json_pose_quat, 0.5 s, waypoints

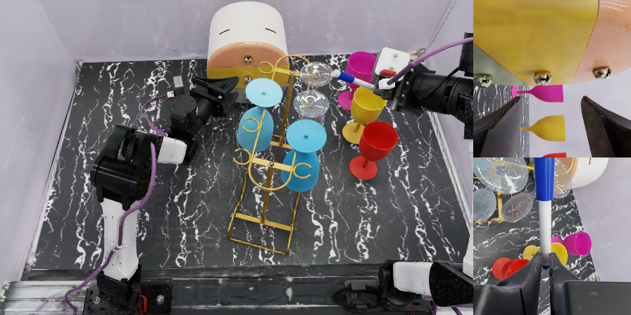R 290 -226 399, 60 65 -46, 77 -31 56, 9. L 521 50 148, 88 -47 -2, -1 -5 100, 61. Camera -173 23 951, 51 2 -86, -1 -100 -3
{"right": {"position": [0.290, -0.226, 0.399], "rotation": [0.035, -0.621, -0.587, -0.518], "gripper": 0.009}, "left": {"position": [0.521, 0.050, 0.148], "rotation": [0.594, 0.620, 0.352, 0.374], "gripper": 0.061}}

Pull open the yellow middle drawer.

{"right": {"position": [0.290, -0.226, 0.400], "gripper": 0.000}, "left": {"position": [0.507, 0.041, 0.133], "rotation": [0.602, 0.617, 0.367, 0.349], "gripper": 0.062}}
